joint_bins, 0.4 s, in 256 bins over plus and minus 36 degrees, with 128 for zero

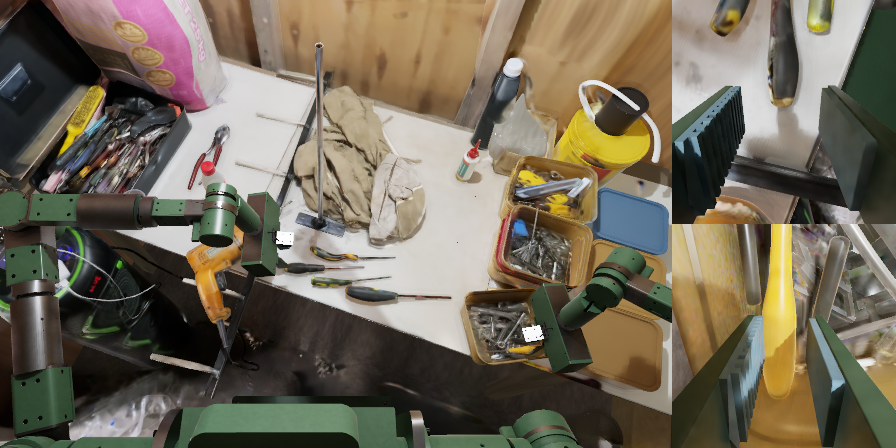R joints 51 27 -59 -123 107 75 -49, 222 -489 55, -11 0 -99, 99 7 -11, 22. L joints -11 77 2 -103 -101 72 1, 413 54 90, 0 -28 -96, -100 1 0, 38. Camera 36 -49 1034, 43 -2 -90, 0 -100 2

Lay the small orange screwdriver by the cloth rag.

125 128 127 128 125 125 128 62 128 128 128 128 128 128 128 113
